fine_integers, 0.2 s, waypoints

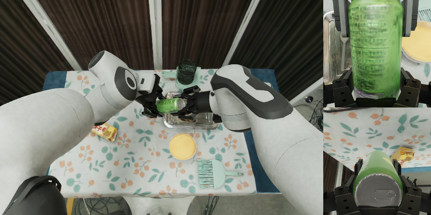R 538 32 201, 3 81 -58, -100 3 0, 54. L 539 84 157, -1 -59 -81, -100 3 -1, 54. Camera 221 25 911, 39 7 -92, 17 -98 -1
53751,3162,20086,-16193,16764,8321,5423,53920,8445,15731,18276,-18921,6008,5415

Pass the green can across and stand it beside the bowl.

53699,2942,20086,-16113,16827,8269,1429,53707,8139,15728,18186,-18891,5949,1463
